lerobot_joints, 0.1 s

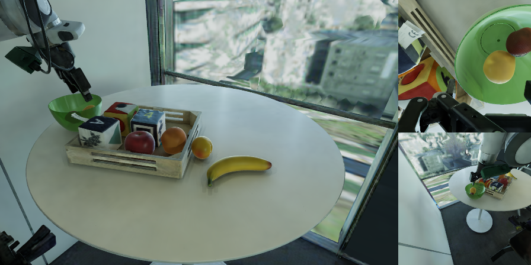R joints 16 15 11 -128 -27 155 59, 548 265 114, 29 -2 -96, 13 99 2, 84. Camera 166 -416 398, 72 48 -50, 57 -82 3
{"j1.pos": 16.1, "j2.pos": 14.9, "j3.pos": 10.6, "j4.pos": -127.6, "j5.pos": -27.1, "j6.pos": 154.7, "j7.pos": 58.9, "grip.pos": 96}

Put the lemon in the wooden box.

{"j1.pos": 21.1, "j2.pos": 19.0, "j3.pos": 7.8, "j4.pos": -125.6, "j5.pos": -37.2, "j6.pos": 158.2, "j7.pos": 67.0, "grip.pos": 96}
